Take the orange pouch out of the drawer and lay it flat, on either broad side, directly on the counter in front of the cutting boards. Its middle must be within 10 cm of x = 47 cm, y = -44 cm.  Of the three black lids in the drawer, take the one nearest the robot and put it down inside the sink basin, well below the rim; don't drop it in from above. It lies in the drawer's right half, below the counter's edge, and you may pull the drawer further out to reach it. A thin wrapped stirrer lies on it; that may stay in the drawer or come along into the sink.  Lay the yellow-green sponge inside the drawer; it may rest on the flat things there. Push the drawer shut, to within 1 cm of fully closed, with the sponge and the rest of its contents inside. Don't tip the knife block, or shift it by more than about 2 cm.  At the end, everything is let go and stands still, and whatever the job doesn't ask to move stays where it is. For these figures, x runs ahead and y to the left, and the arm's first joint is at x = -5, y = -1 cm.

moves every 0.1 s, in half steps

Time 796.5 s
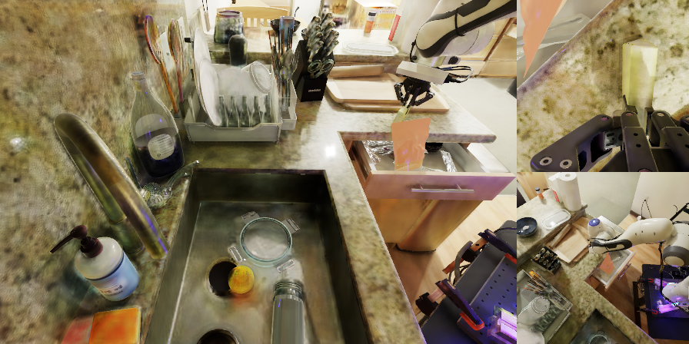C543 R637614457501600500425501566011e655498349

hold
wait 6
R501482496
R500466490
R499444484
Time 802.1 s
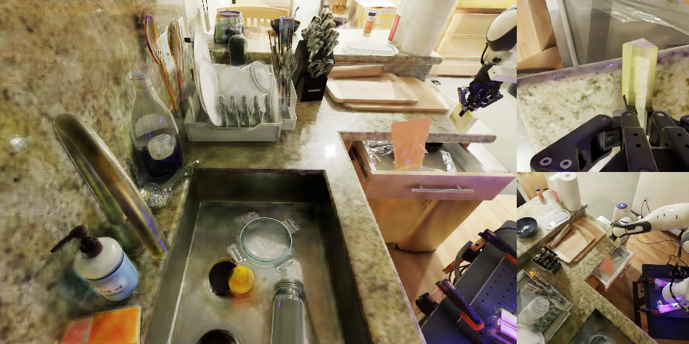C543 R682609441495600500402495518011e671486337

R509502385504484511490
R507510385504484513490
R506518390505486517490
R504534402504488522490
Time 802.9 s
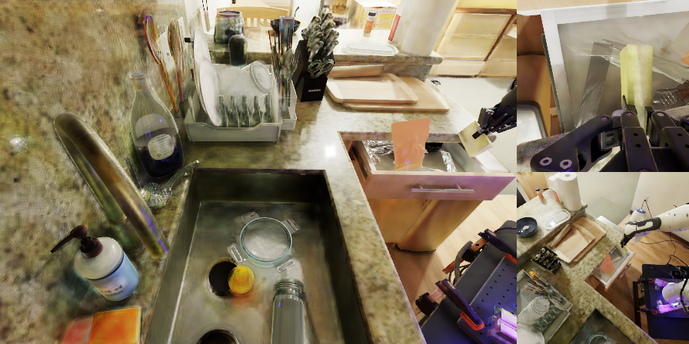C543 R685618421472596504405472509011e676482329

R486612468500494535490
R486598478498496525490
R488600490498496523490
R491594497497498521490
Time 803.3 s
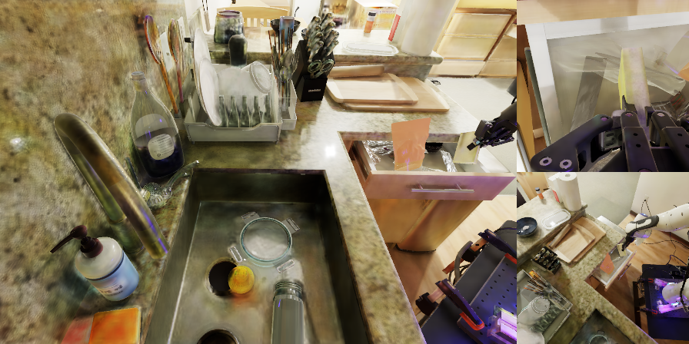C543 R683627417459591505409459507011e681486334

R494586503497498519490
R497578509497500517490
R495564517498500514490
R492542522502500514490
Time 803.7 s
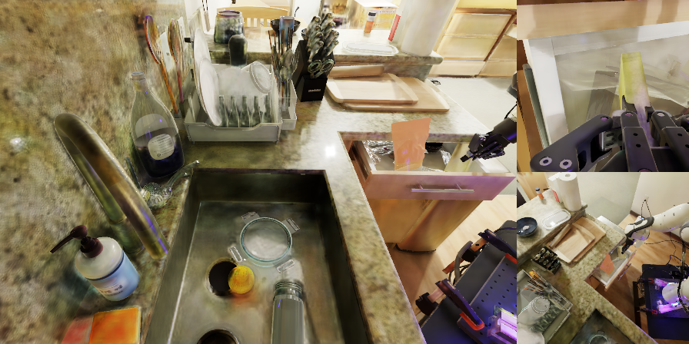C543 R683639416453588503412453508011e686492340

R490522522504498511490
R489510520504498510490
R489508516504498510490
R486514513504498510490
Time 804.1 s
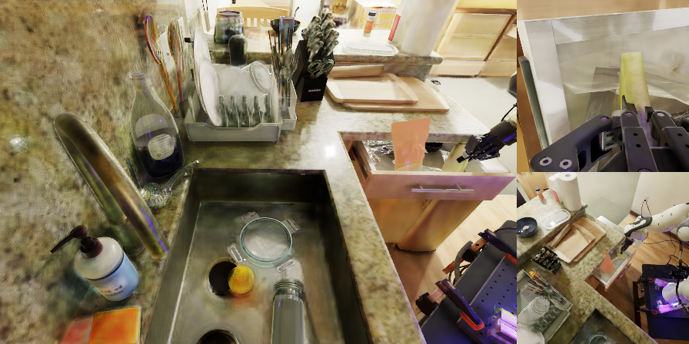C543 R683641419451587504413451508011e688495342

R486518511502498510490
R487518506502496510490
R487518504501496508490
R488516502501496506490
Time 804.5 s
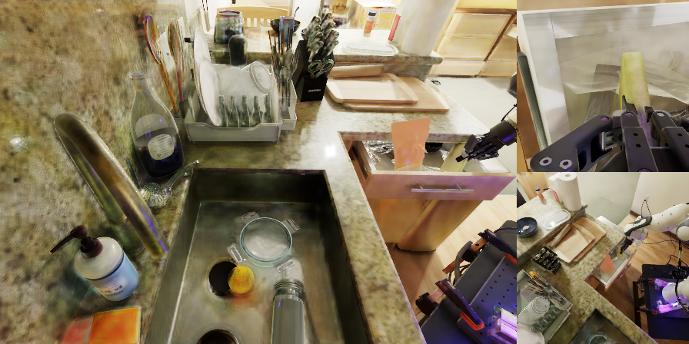C543 R683641420450586505414449508011e689496343

R488516502501498506490
R488516500
R488516500
R488516500
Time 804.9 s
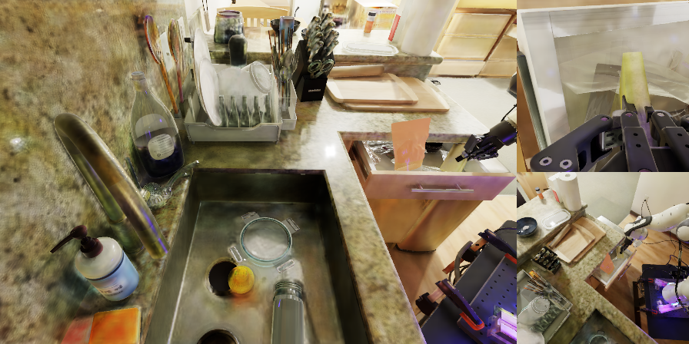C543 R683641420449586505414449508011e689496343

R488516500
R490516500501496504540
R490516500501496504540
R490516500501498504540
